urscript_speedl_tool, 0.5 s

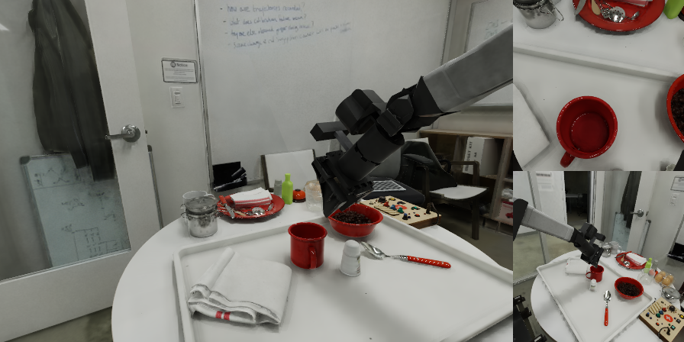R 164 219 491, -38 74 56, 83 0 56, 48. Camera 376, -1 25 97, 100 3 0

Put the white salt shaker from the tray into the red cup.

speedl(in_tool([-0.107, 0.030, -0.044, -0.04, -0.07, 0.03]), a=5)
rq_move(0)
